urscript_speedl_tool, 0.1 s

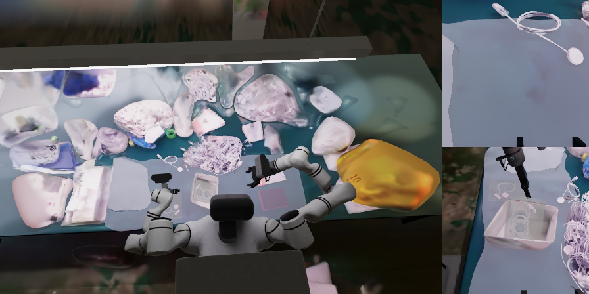R 140 1156 432, -53 84 3, -5 -7 100, 63. L -281 1363 433, -6 93 37, 100 2 9, 64. Camera 1376, 0 89 46, 100 0 0

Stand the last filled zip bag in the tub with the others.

speedl(in_tool([0.000, 0.000, 0.000, 0.00, 0.00, 0.00]), a=5) # right
rq_move(0) # right
speedl(in_tool([-0.098, -0.007, -0.045, 0.00, 0.00, 0.00]), a=5) # left
rq_move(0) # left
